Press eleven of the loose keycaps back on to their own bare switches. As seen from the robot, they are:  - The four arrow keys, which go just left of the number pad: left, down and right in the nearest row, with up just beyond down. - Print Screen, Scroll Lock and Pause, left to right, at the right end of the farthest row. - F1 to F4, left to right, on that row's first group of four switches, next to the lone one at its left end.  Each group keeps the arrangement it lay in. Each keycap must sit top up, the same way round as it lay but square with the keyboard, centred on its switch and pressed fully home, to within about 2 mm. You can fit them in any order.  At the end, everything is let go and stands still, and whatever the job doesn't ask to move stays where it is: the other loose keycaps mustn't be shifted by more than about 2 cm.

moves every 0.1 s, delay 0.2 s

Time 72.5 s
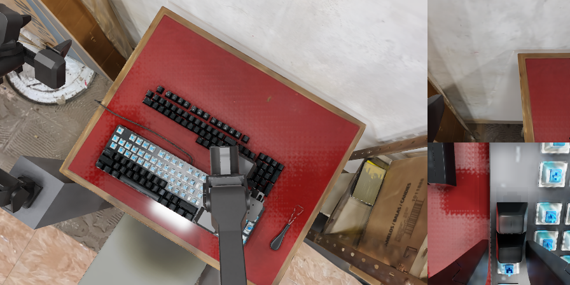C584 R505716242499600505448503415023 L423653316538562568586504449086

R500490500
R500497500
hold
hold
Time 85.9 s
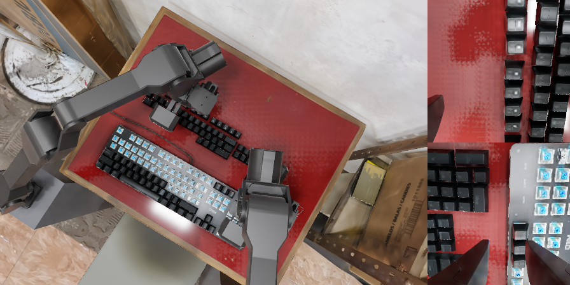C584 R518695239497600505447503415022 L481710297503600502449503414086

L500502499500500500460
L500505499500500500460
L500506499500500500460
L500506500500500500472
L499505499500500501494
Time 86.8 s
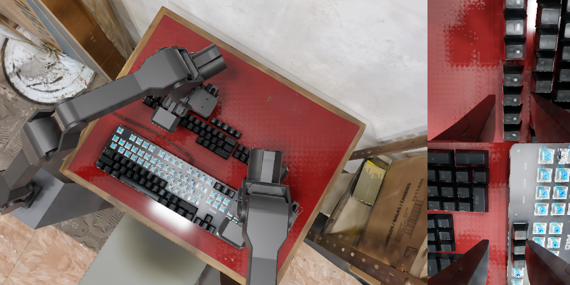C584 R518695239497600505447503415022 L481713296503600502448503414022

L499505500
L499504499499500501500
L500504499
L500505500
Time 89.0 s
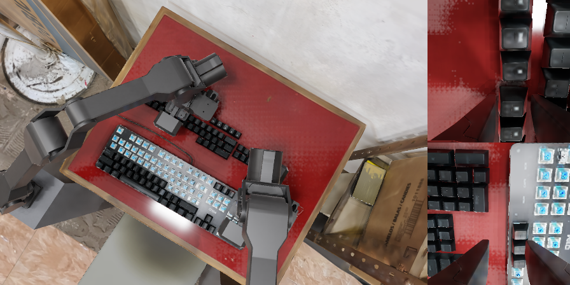C584 R518695239497600505447503415022 L481723295502600501448502415014

hold
hold
hold
L500496500500500500504
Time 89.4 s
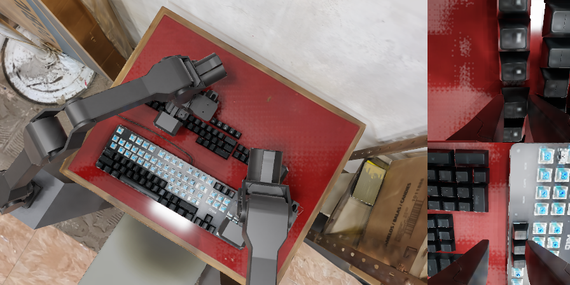C584 R518695239497600505447503415022 L481723295502600501447502415012

L500491500
L500486500
L500485500
L500491500
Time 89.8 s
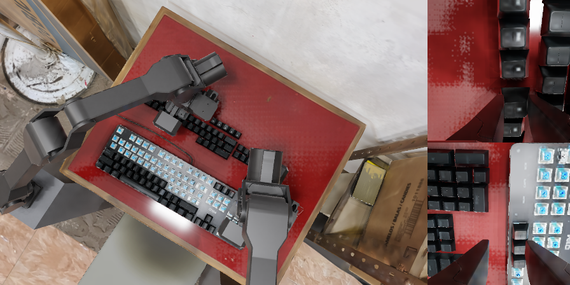C584 R518695239497600505447503415022 L481720295502600501447502415012

L500491500
L500487500
L500490500
L500497500
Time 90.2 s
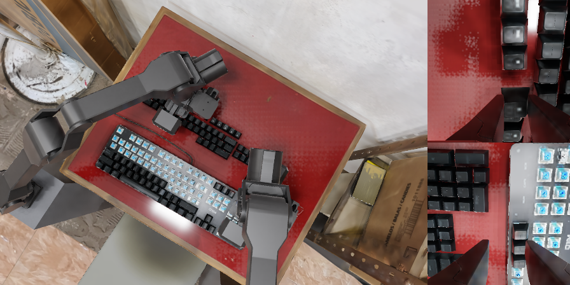C584 R518695239497600505447503415022 L481715296503600501447502415012

hold
hold
hold
hold
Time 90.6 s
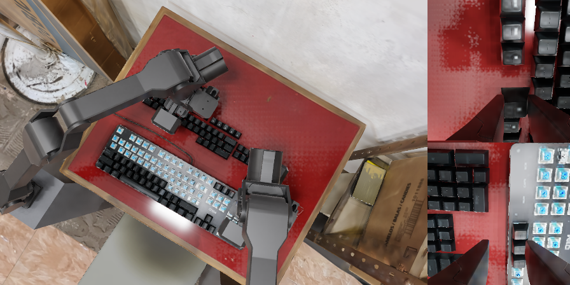C584 R518695239497600505447503415022 L481715295502600501447502415012

L499499498
L497498493
L494496485501500500500
L491494477
L487494472502499500500
L482495468
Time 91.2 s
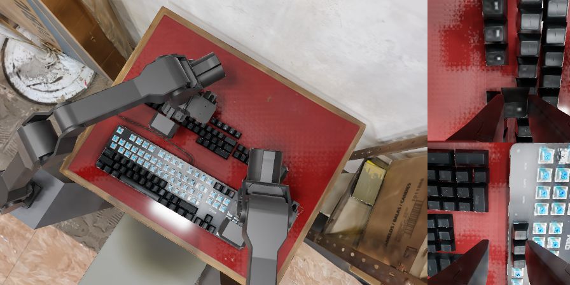C584 R518695239497600505447503415022 L479713290502600501447502415012

L478497467501499500500
L475499466501499500500
L473501468502499500500
L473502472
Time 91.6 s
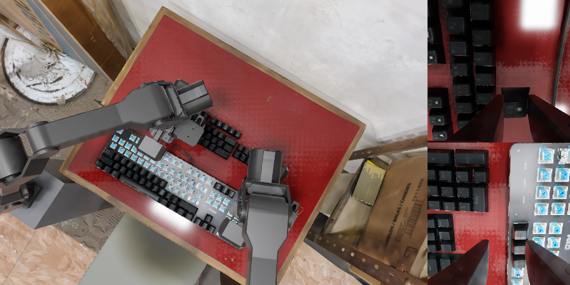C584 R518695239497600505447503415022 L471711277502600503448504414012

L475503477501499499500
L481503483
L488503489
L496501496
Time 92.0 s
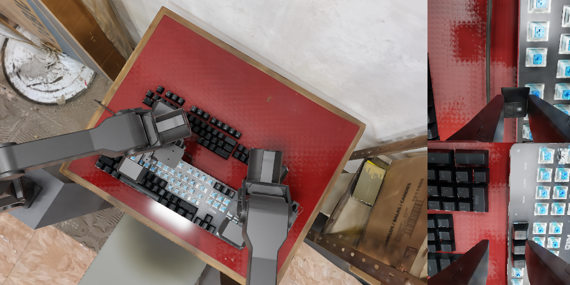C584 R518695239497600505447503415022 L461712267503600505450506414012

hold
hold
hold
hold
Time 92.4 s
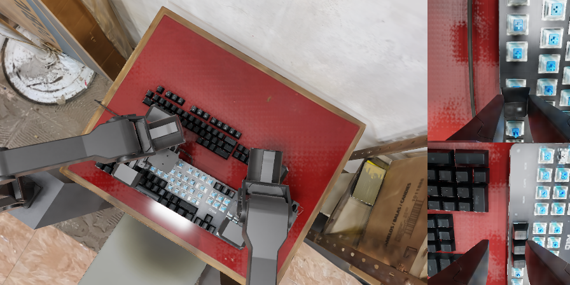C584 R518695239497600505447503415022 L460712266503600505449506414012

L499501499500499500500
L497503499500498500500
L497503499
L498504500
L500504500
L500504500
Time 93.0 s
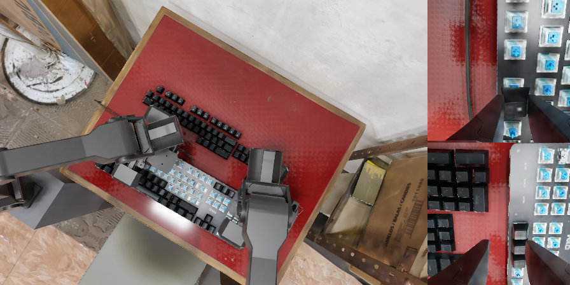C584 R518695239497600505447503415022 L459713266503600506451507413012

L500505500
L500505500
L500505500
L500505500
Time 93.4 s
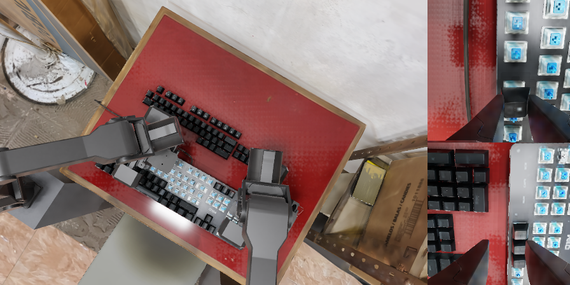C584 R518695239497600505447503415022 L459715266503600506451507413012

L499506500
L499506500
L500504500
hold
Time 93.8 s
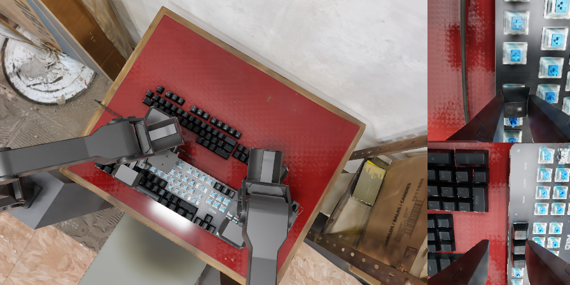C584 R518695239497600505447503415022 L459717266503600506451507413012

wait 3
L500501500500499500514
L500501500500499500511
L500500500500500500506
hold
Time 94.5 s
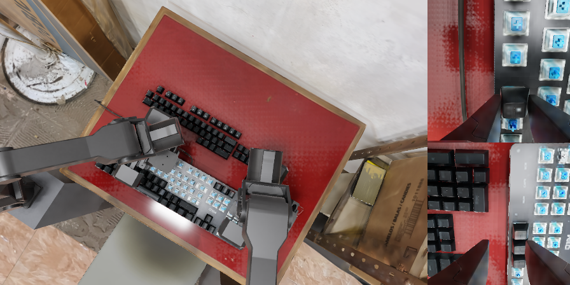C584 R518695239497600505447503415022 L460717266503600506452507413026

hold
hold
hold
hold
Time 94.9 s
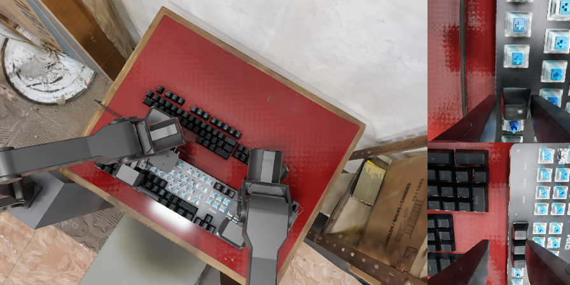C584 R518695239497600505447503415022 L460717266503600506452506413021

L500495500
L500490500
L500486499
L500485499
L500491500
L499497500
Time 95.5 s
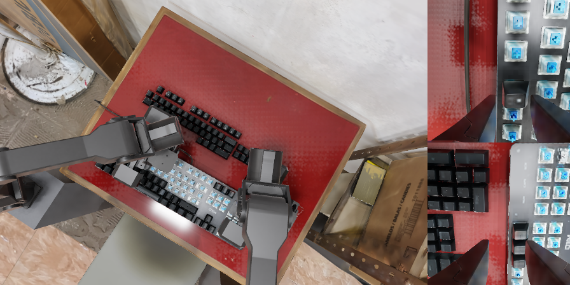C584 R518695239497600505447503415022 L460712266503600506451506413021

hold
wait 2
L502500502
L508500509
L516499517499501500500
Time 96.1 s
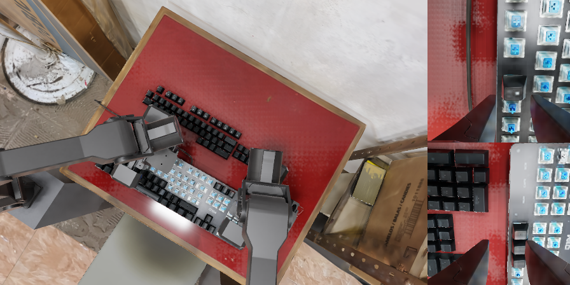C584 R518695239497600505447503415022 L460711266503600506451507413021

L521499525
L524500531499502501500
L525502536
L523505538499502501500
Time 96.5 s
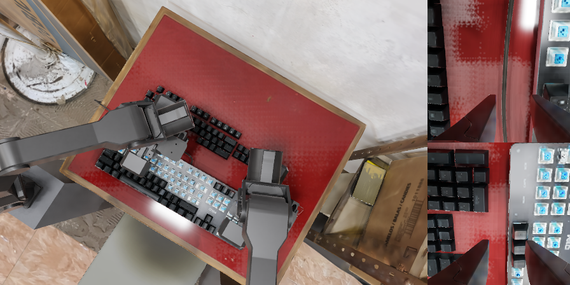C584 R518695239497600505447503415022 L467711275503600505451506413021

L520506539498502500500
L516508537
L512508532499502500500
L507507524
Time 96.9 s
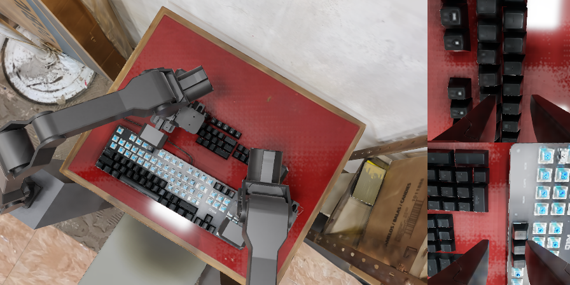C584 R518695239497600505447503415022 L475714291502600503449503414021

L504504514
L502502506
hold
hold
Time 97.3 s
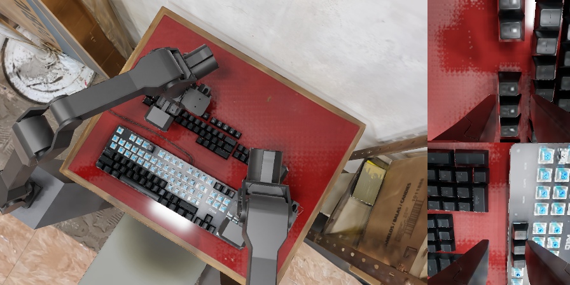C584 R518695239497600505447503415022 L477716298502600502447503415021

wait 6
L500506500
L501511499
L500511499
L501508500
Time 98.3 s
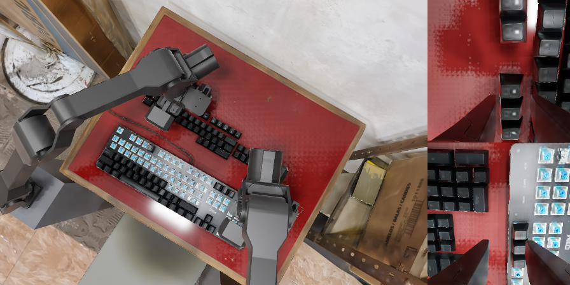C584 R518695239497600505447503415022 L477719298502600502447503415021

L500508500
L500507500
L500506500
L500503500
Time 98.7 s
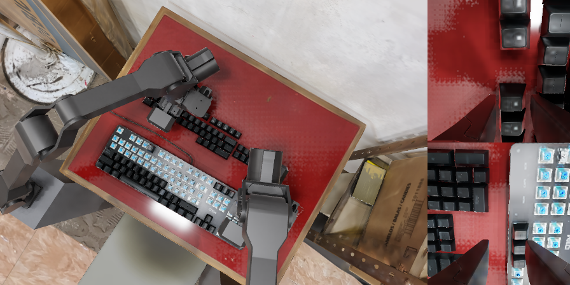C584 R518695239497600505447503415022 L477722298502600502447503415021

L500503500
L500502500499501500487
L500501500499501500487
L500500500500500500494
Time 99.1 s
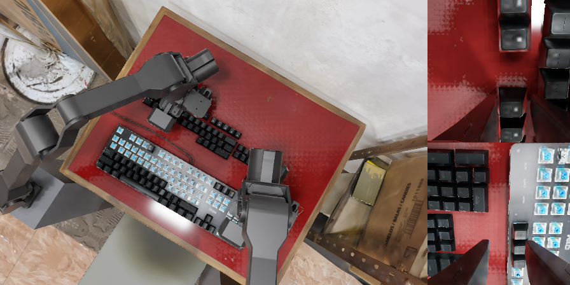C584 R518695239497600505447503415022 L477723297502600502447502415014

hold
hold
hold
L500496500500500500505
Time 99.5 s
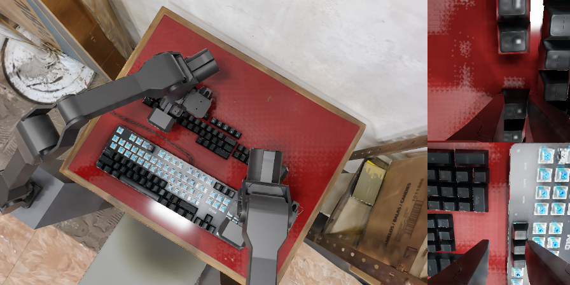C584 R518695239497600505447503415022 L477723297502600501447502415012

L500491500
L500486500
L500484500
L500490500
L500490500
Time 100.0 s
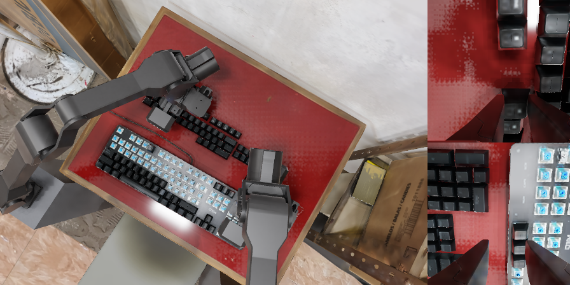C584 R518695239497600505447503415022 L477719297502600501447502415012

L500488500
L500490500
L501496501
hold
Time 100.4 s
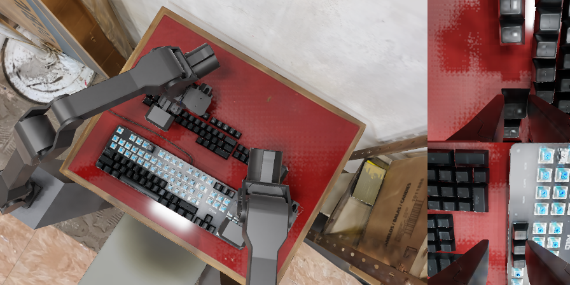C584 R518695239497600505447503415022 L477715297502600501447502415012

hold
hold
hold
L499499498
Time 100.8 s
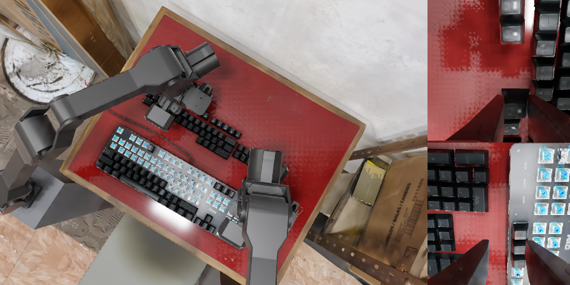C584 R518695239497600505447503415022 L477715297502600501447502415012

L497497492
L493496485
L489495477501499500500
L484495472
L481496468501499500500
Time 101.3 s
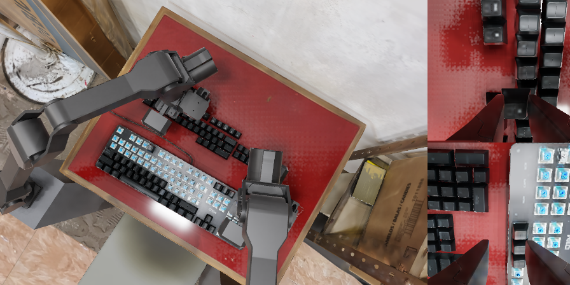C584 R518695239497600505447503415022 L475713292502600501447502415012

L477497467502498500500
L473500467
L472501469
L473503472501499499500
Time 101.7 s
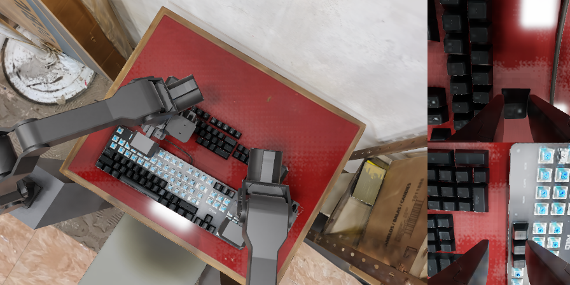C584 R518695239497600505447503415022 L466712279502600504448504414012

L475504477
L480504482
L488503490
L496501496
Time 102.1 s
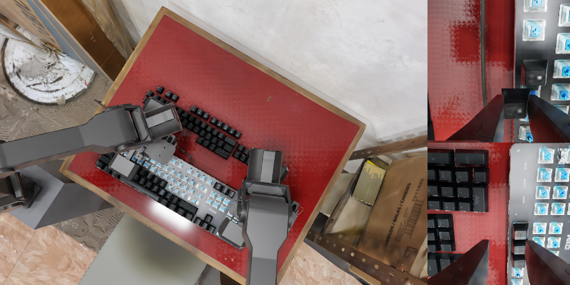C584 R518695239497600505447503415022 L456712269503600505449505414012

hold
hold
hold
hold
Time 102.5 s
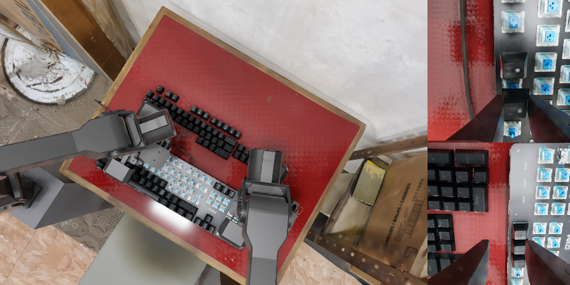C584 R518695239497600505447503415022 L455713268503600505449506414012

L500502500
L500504500500499499500
L500504501
L500504501
L500504500
L500505500
L500505500
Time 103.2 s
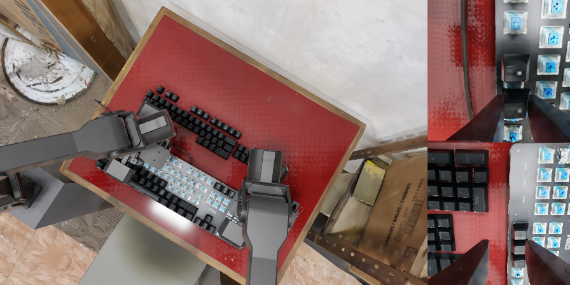C584 R518695239497600505447503415022 L455714268504600505450507414012

L500505501
L500505501
L499506500
L500505500
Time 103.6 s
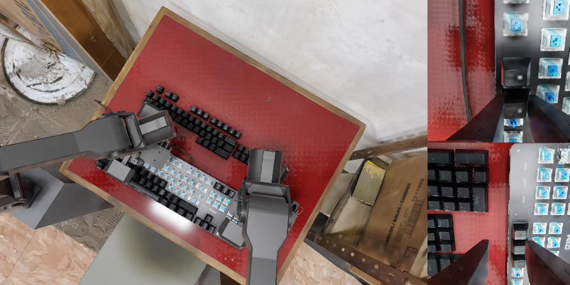C584 R518695239497600505447503415022 L455716268504600505450507414012

L500503500
hold
L499502501
hold
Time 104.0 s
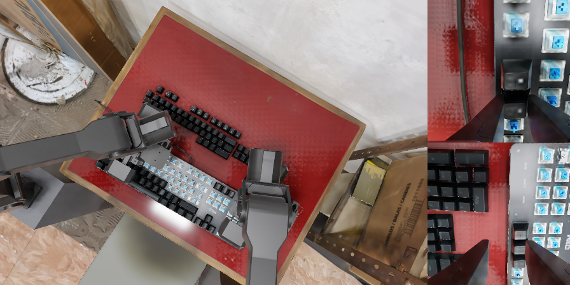C584 R518695239497600505447503415022 L455717268504600505450507414012

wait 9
L499502500500500500514
L499502500500500500511
L500502500500500500505
hold
hold
hold
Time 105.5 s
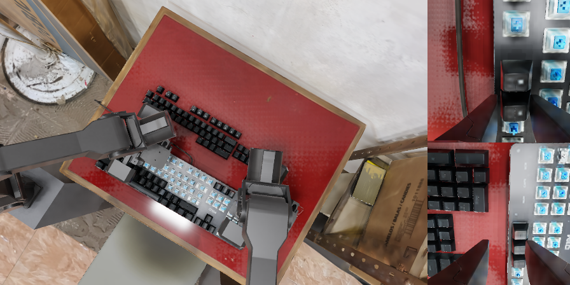C584 R518695239497600505447503415022 L455717268504600505450507414021

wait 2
L500495500
L500490500
L500486500
L500484500
